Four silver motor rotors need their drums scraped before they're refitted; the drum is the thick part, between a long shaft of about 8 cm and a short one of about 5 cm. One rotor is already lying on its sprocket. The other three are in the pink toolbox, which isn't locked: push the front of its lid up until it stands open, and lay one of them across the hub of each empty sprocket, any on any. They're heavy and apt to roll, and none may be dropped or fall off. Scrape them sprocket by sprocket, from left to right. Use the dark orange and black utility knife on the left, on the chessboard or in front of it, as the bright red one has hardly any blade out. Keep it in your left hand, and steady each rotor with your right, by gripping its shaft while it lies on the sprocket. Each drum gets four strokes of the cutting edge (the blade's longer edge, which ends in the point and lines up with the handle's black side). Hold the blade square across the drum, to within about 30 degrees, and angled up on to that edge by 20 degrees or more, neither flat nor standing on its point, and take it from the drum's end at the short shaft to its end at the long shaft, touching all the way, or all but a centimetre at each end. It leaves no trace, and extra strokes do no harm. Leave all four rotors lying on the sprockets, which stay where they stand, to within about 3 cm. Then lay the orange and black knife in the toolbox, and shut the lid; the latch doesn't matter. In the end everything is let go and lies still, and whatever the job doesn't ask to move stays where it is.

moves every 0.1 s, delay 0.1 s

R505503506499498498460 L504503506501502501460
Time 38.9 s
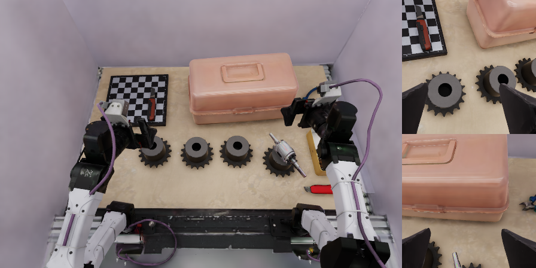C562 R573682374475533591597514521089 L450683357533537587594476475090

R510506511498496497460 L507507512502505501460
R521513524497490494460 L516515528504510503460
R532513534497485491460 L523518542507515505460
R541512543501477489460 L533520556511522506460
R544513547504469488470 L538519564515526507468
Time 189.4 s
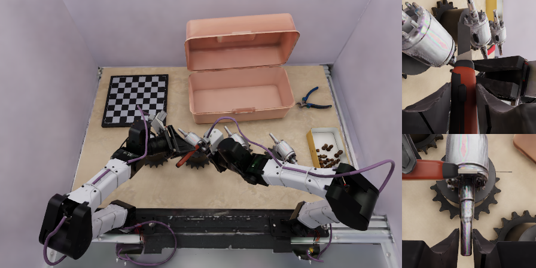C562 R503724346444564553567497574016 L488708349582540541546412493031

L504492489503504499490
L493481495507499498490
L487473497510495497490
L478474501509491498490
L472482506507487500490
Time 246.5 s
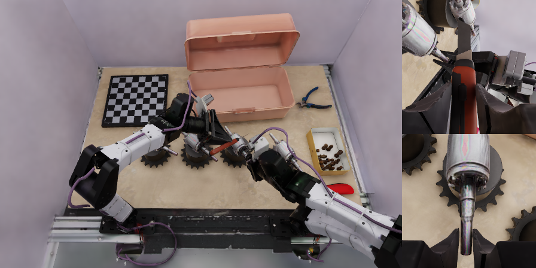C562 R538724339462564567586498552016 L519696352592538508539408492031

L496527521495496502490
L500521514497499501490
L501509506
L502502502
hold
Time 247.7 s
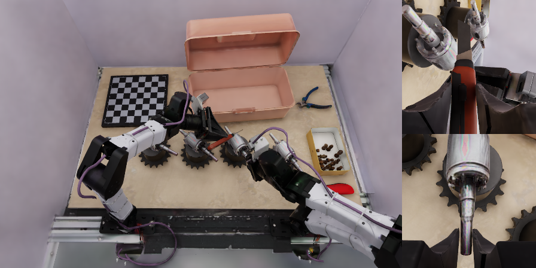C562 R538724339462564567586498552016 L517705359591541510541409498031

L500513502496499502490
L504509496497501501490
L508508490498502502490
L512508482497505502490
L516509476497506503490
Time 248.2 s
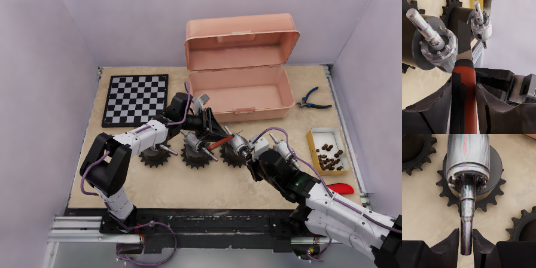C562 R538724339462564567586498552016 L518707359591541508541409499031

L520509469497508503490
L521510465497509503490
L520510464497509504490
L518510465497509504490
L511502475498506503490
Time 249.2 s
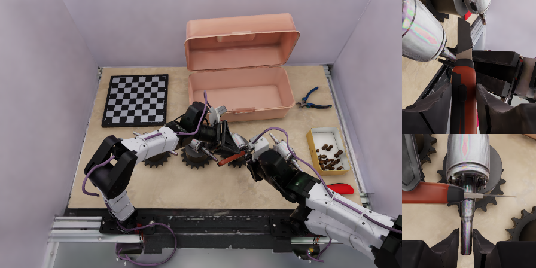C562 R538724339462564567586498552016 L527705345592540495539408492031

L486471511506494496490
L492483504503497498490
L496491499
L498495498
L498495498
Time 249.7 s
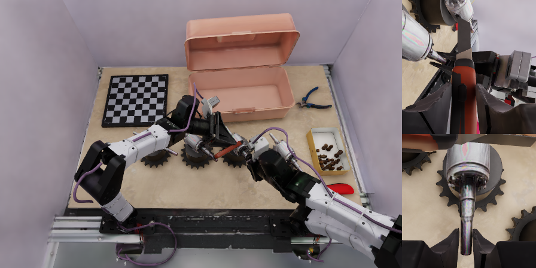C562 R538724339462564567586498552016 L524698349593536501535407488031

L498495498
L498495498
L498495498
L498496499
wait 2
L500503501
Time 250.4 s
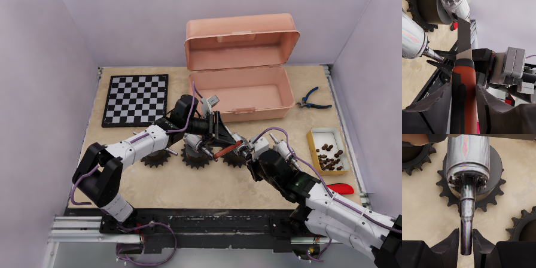C562 R538724339462564567586498552016 L523696348594535502535407488031

L500502501
L500502501
L500502501
L500502501
L500502501
L500502501
hold
R500500500500500500529
R500500500500500500529
R500500500500500500526
hold
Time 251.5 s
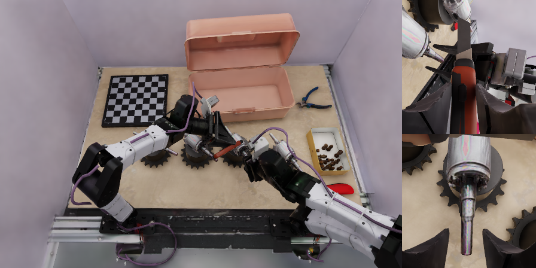C562 R538724339461564566585498552043 L523696348593535502535407488031

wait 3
R503494495501500500500
R506487490501499501500
R512474480502496502500 L507497499
R518464471502495502500 L514492498499502501490
R531465466498491500500 L531483497498504502490
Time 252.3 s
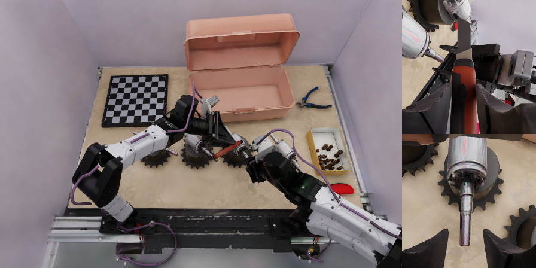C562 R540719337459561568585499552044 L523696348593536502536407489031

R542472464494489497500 L547473497498506502490
R560480468491490489500 L563474497499507503490
R568484469490489483500 L569482497499506504490
R565490473491488483500 L564498499498505505490
R555495477492485486500 L557509501497503506490
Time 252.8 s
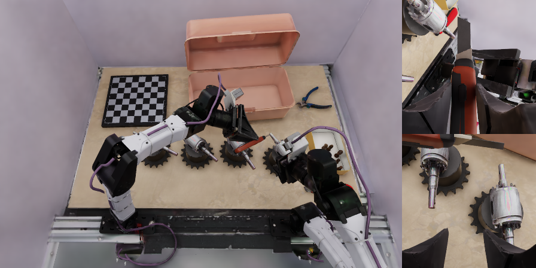C562 R563703332466561572588493547044 L543688348593536495535408484031

R537512482493483497500 L541518503496502505490
R525520488496483508500 L531519504496501504490
R510523493501485513500 L518515504497501502490
R498522497506487512500 L512511504
R483519500508486509500 L508502502
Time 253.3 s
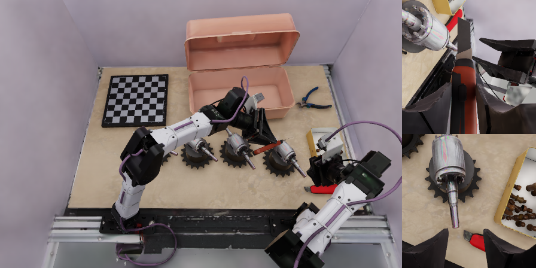C562 R588708329473571565590494543044 L557697348590542490541409488031

R481516499507490507500 L507495500
R484507499505495507500 L507492500
R486502500504497506500 L507492500
R488498500503498506500 L507492500
R489498500502499506500 L507492500
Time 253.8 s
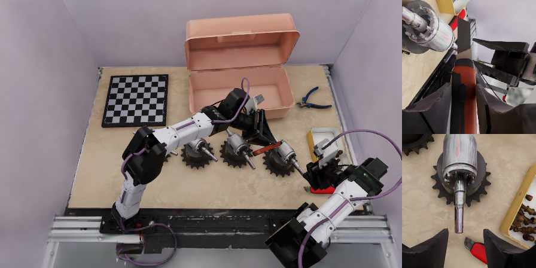C562 R586713328466567566585493552044 L557699348590543490542410489031

R488499499501499507500 L506492501
R488499499501499507500 L504494502
R489500499501499507500 L503497501
R491501498500500506500
R493501498499500505500
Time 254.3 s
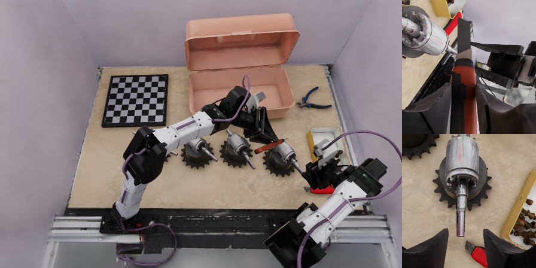C562 R584713329463565567585494553044 L558697350591541490540409488031

R496500498499500503500
R498500498
hold
hold
hold
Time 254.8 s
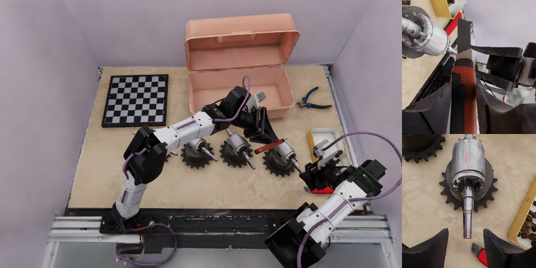C562 R583713328461563567585497553044 L558697350591541490540409488031

hold
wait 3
R500507502 L500505502499500501490
R499514504 L501511505
R498523507 L502517508498500500490
R498528510500501498500 L501522510
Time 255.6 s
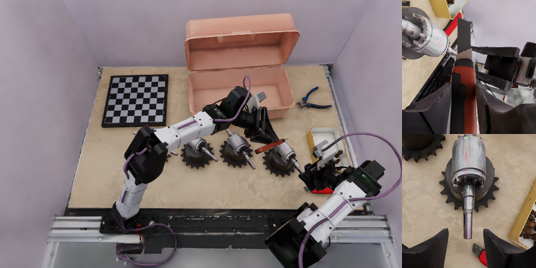C562 R582715328460563566585498553044 L559698350591541490540409488031

R500524511501502497500 L501520507497501500490
R504519511501503496500 L500516506
R509510509501504496500 L498509504
R509505507500504496500 L497503504
R508502505500503496500 L496500504
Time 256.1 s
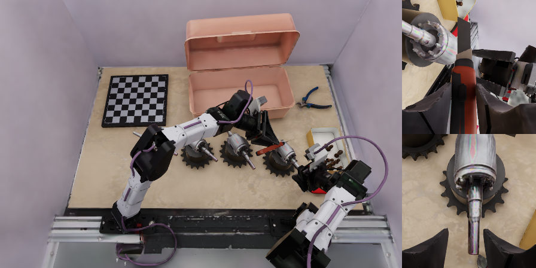C562 R580723330458563566584499554044 L561704351590542488541409489031

R506503503500502497500 L496499504
R505503502500501497500 L496500504
R505503502500501497500 L495500504
R504502501499501497500 L496500504
R503501501 L497501502
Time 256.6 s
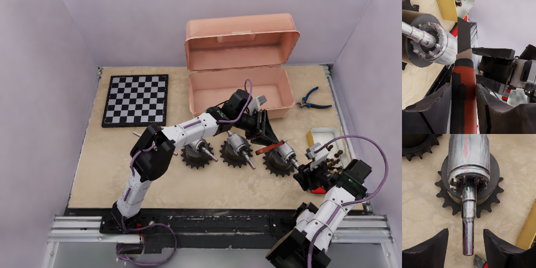C562 R581723331460563567585498552044 L561704351590541488540409489031

hold
L500501498
L500501498
L500502498
L500502498
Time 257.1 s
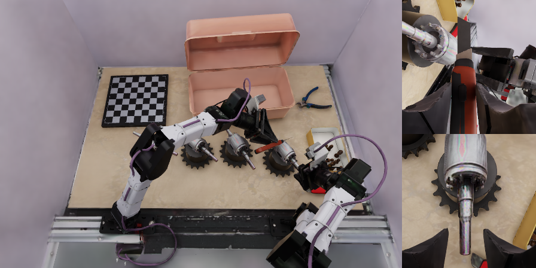C562 R582724331462564567586497552044 L560704352591541488539409490031

L500502498
L500501498
L500502498
L500502498
L500501499
R500500500501500500460 L499502501
R500500500501500500460 L498502503
R500500500501500500471 L498504502
R500500500500500500486 L499506501
R499500500500500500485 L499510502499500502490
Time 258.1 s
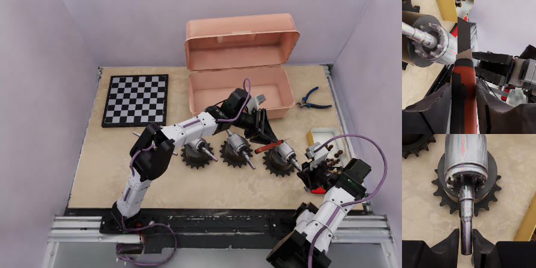C562 R582724331462564567586497552016 L560704352591540488539409490031

R499500500500500500485 L499514502498500502490
L499518502497500503490
L499520502497500503490
L502516495498501503490
L505511488498503502490
L508510479499504502490
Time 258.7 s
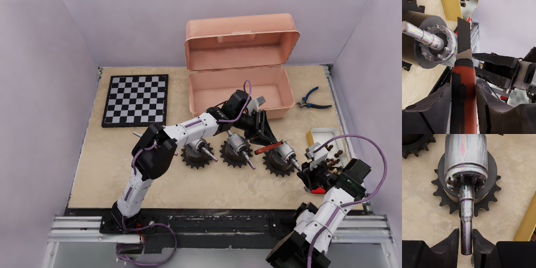C562 R582724331463564567586496552016 L560707353590541487540409491031

L511510473499505502490
L514510464499507502490
L514510461499508503490
L513509462499508503490
L511510463499507503490
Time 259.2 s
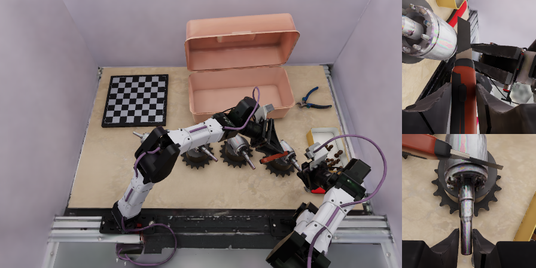C562 R582724331463564567586496552016 L565707342589541480539409487031

L506501475500505501490
L501492486501502500490
L493481501502498500490
L488470509503495500490
L480467519503492502490
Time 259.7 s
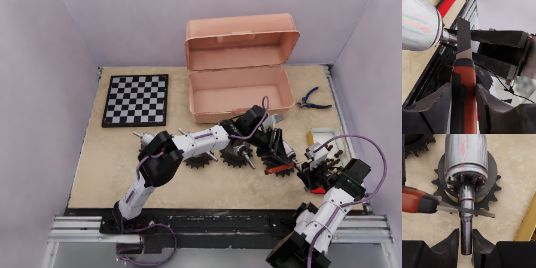C562 R582724331463564567586496551016 L568707333588541474538409485031

L474464528503488503490
L475474539503487502490
L478488544502487502490
L485506541500491501490
L490516535499494501490
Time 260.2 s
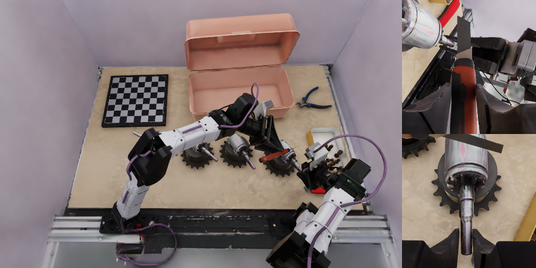C562 R582724331463564567586496551016 L561699343590541484540409487031

L496520525499497500490
L500522516
L501515509
L501506504
L500500503
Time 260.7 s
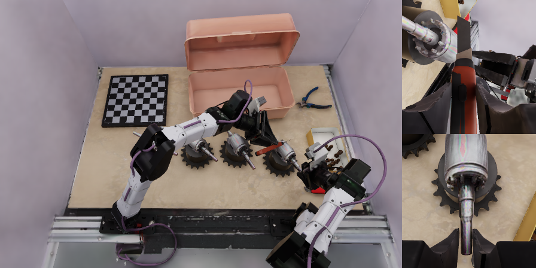C562 R582724331463564567586496551016 L560705351590542487541409491031

L499499504
L499500503
L499501503
L499501503
L499501503
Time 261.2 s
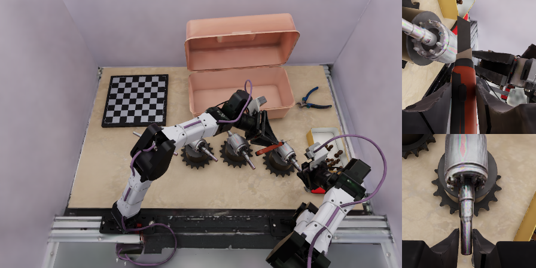C562 R582724331463564567586496551016 L560705351590541487540409490031

L499501503
L500502501
hold
hold
hold
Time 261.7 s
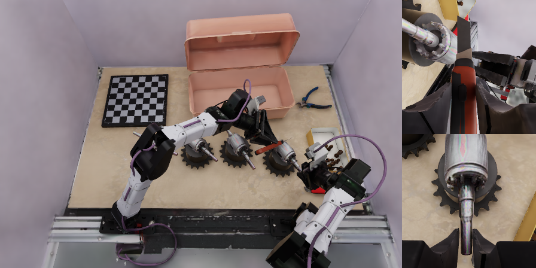C562 R582724331463564567586496551016 L560705352590541488540409490031

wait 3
L499499501
L499500503500499500490
L499500503
L499500503
L499500503
L499500502
L499500502
L499500502
hold
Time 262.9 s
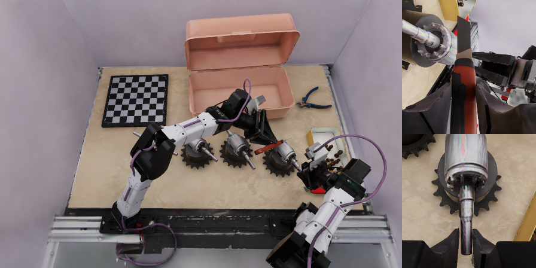C562 R582724331463564567586497551016 L560705352590541488540409490031

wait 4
L500505500
L501510500498500502490
L501515500497500502490
L500520500497500504490
L503515494497501503490
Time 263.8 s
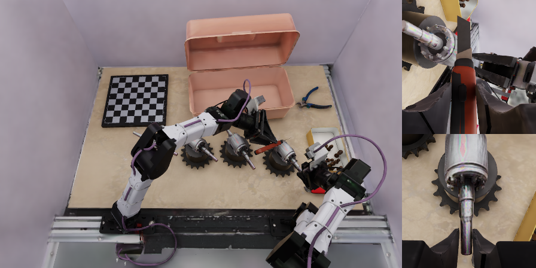C562 R582724331463564567586497551016 L560707353590541488540409490031

L505512487498502503490
L509512478498504503490
L512512471498505503490
L515511461498507503490
L517511454498509503490
L516511453498509503490
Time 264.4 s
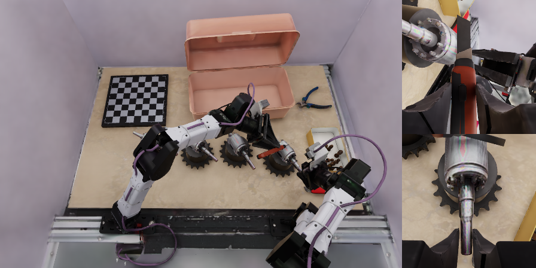C562 R582724331463564567586497551016 L563707347590541483539409488031

L514510456498508504490
L507501469499505502490
L502491481500503501490
L494479495501499500490
L488469504502496500490
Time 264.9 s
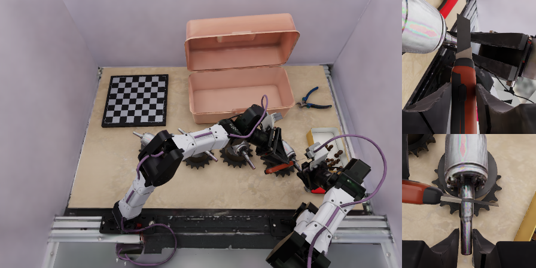C562 R582724331463564567586497551016 L568707334588541475538409485031

L481465515502492502490
L474461525503488503490
L475471534502488503490
L478485538501488502490
L486503535500492501490
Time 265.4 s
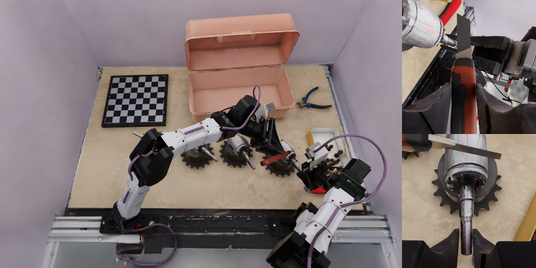C562 R582724331463564567586497551016 L562700342589542483540409487031

L492512529499495500490
L498516519
L502518511499500499490
L503512503
L503503499
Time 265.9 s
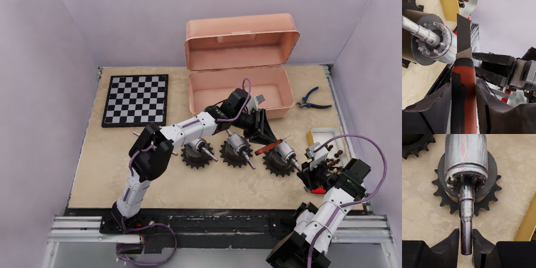C562 R582724331463564567586497551016 L559705353590543490542410490031

L501497498500502498490
L501497498
L500498497
L500498498
L500498498
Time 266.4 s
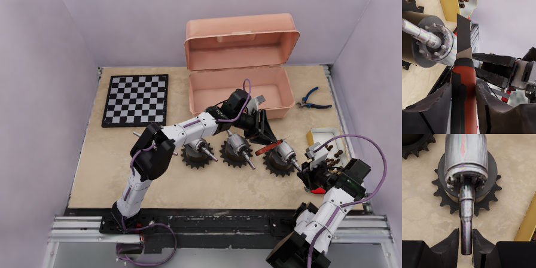C562 R582724331463564567586497551016 L560705353590542489541409490031

hold
hold
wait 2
L501505500499500501490
L502511500
L502516500498500502490
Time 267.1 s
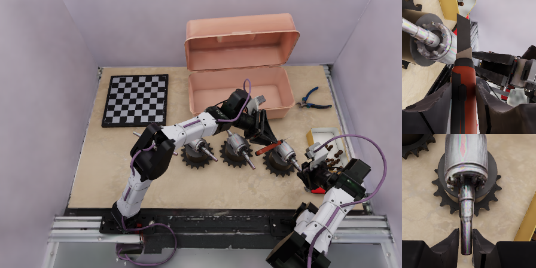C562 R582724331463564567586497551016 L560705352590541488540409490031

L502519500497500503490
L503515493498501503490
L506512487498502503490
L509512477498504503490
L512511471498505503490
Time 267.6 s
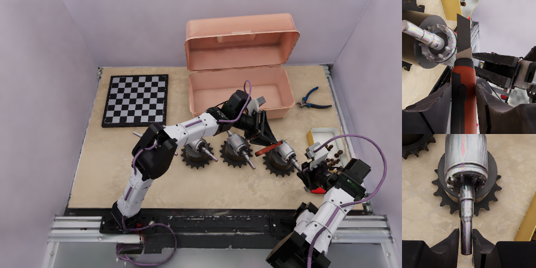C562 R582724331463564567586497551016 L560707352590541487540409490031

L515511461498507503490
L517511455498508503490
L515511455498508504490
L513510457498508504490
L507501470499505502490
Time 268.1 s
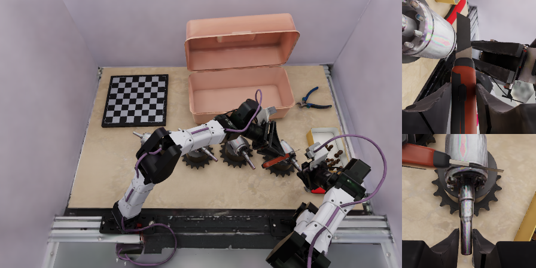C562 R582724331463564567586497551016 L565707341589540479538409487031

L502491482500502501490
L495479496502498500490
L489468504503496500490
L481465515503492502490
L475462525503488504490
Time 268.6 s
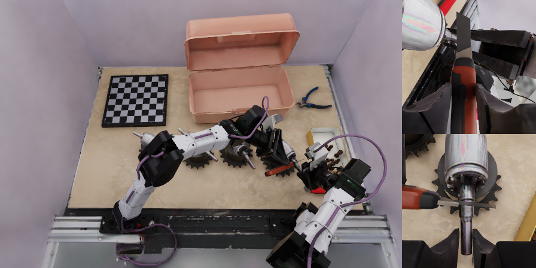C562 R582724331463564567586497551016 L567707333587541474539409485031

L476472536503487503490
L479486542502487502490
L486502538501491501490
L492512533500493500490
L498515522500496499490
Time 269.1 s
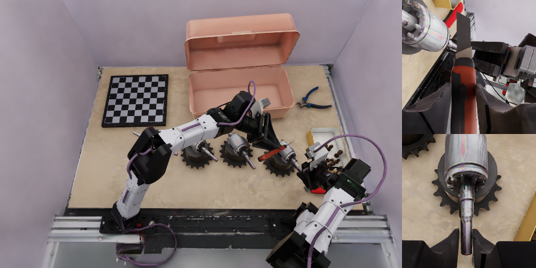C562 R582724331463564567586497551016 L560700346590542485540409489031

L502519514
L502515506
L501509501
L500504500
L499503500
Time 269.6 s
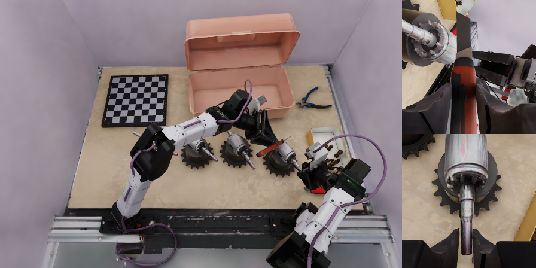C562 R582724331463564567586497551016 L560704351590541488540409489031

L499503500
L499504500
L499504499
L499504500
L499504500
hold
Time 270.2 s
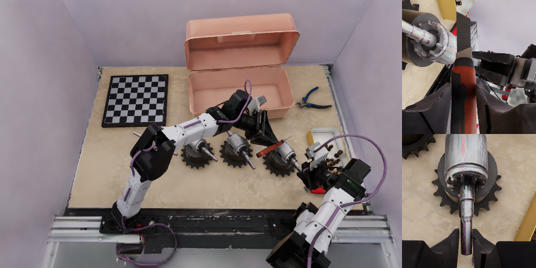C562 R582724331463564567586497551016 L560705351591541488539409489031

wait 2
L500507500498500501490
L501513500498500502490
L501517500497500503490
L501518500497500503490
L503512494498502502490
L506512487499502503490
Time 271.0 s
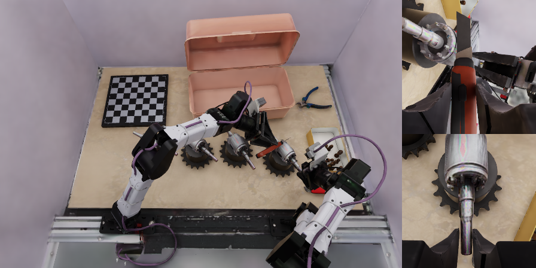C562 R582724331463564567586497551016 L560707351590541486540409491031

L509512478499504504490
L512511471499505504490
L515511461499507504490
L517511453499509504490
L516510452499509504490
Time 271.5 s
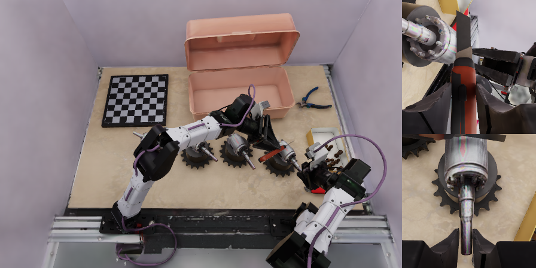C562 R582724331463564567586497551016 L563707346590540482539408489031

L514509454499509504490
L508500468500506502490
L503490480501503501490
L496477495503499500490
L490466503504496500490
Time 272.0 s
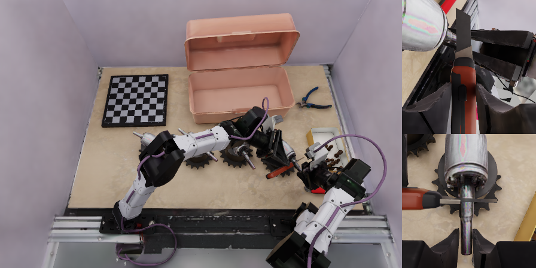C562 R582724331463564567586497551016 L568708332587541473538409486031

L483462515504492501490
L477457525505489502490
L477466536504488501490
L480481542503488501490
L487497538502491500490
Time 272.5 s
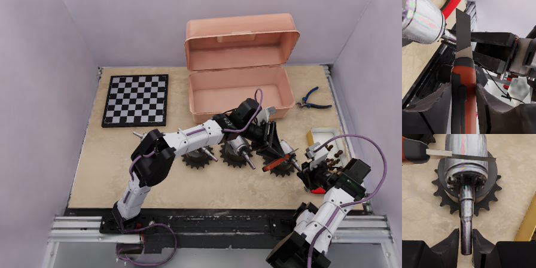C562 R582724331463564567586497551016 L563702339588543481541410488031

L493507532502494499490
L499510521501497498490
L503514514
L504510506
L503502502
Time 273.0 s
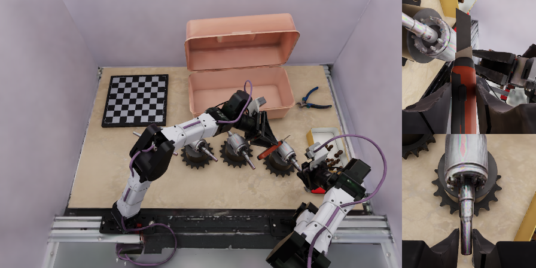C562 R582724331463564567586497551016 L560705350590542487542409491031

L502495500502501498490
L502493499502501498490
L502494499
L501494499
L501494499
L501494499
L501495499
L501495499
L501495500
L501495499
L501495499
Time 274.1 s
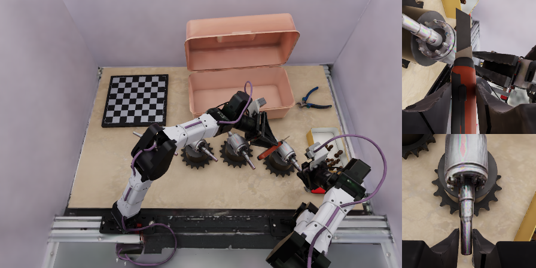C562 R582724331463564567586497551016 L560707351590542487541409491031

L501495500
L501495500
L501495500
L501495500
L503490494501502498490
L505485487502503497490
L504488491501502498490
L501492497
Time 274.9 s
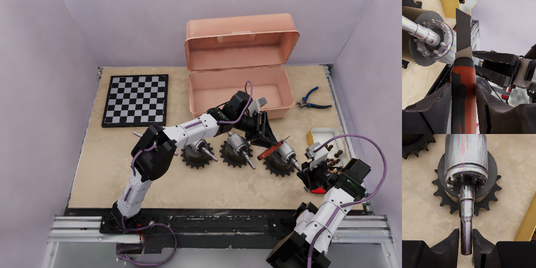C562 R582724331463564567586497551016 L561706350590542486541409490031

L499495502500500499490
L498497506
L498498505
L498498505
L498499505
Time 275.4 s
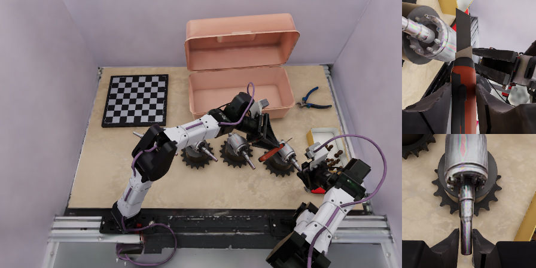C562 R582724331463564567586497551016 L561706348590541485540409489031

L498499505
L499499505
L499499505
L499499503
hold
hold
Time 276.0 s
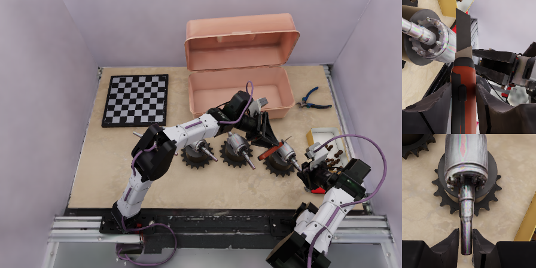C562 R582724331463564567586497551016 L561705350590541486540409489031

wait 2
L500506500499499501490
L500512501498499502490
L500517501498499503490
L500522501497499504490
L503522495497500504490
L506522488497502505490
L509522479497504505490
L512521472497505505490
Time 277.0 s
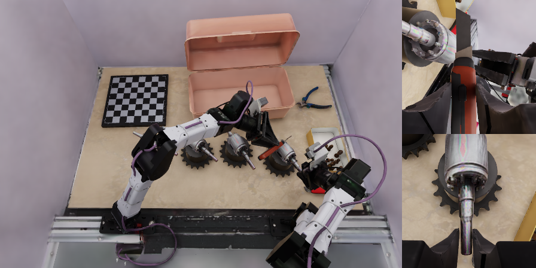C562 R582724331463564567586497551016 L561705350590540486539409489031

L515519463497507504490
L516518458497508504490
L515518457497508504490
L513517459497508504490
L508508471499505503490
